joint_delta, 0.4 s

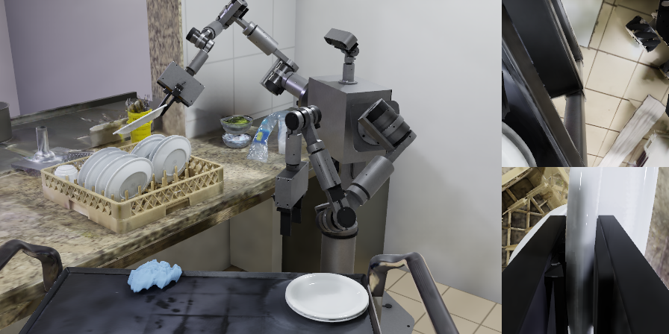R joints 45 56 -29 -78 99 46 -12, 577 -143 356, 68 29 -67, 73 -20 65, 7. L joints 38 67 -93 -112 -68 148 -21, 345 446 160, 0 -1 -100, -69 -73 1, 72. Camera 928 1741 844, -32 -88 -34, -94 34 0

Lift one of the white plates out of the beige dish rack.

R478442529385307323376493 L496502502501498501497500
